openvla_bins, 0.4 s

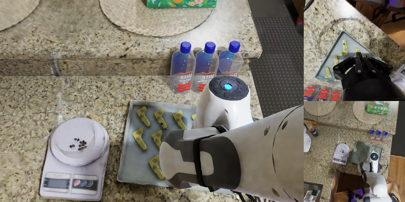R 117 182 847, -3 60 80, -88 37 -31, 6. Camera 812, 2 -60 -80

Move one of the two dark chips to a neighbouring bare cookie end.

127 129 129 128 128 128 1
